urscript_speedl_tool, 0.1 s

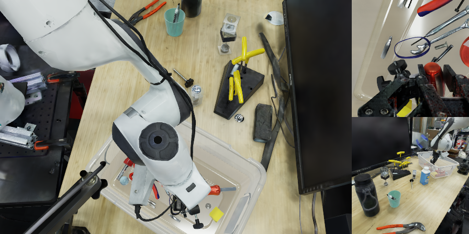R 29 779 163, 16 99 -5, 11 4 99, 32. Camera 815, 0 89 45, 100 0 0

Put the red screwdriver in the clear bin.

speedl(in_tool([0.000, 0.000, 0.000, 0.00, 0.00, 0.00]), a=5)
rq_move(254)
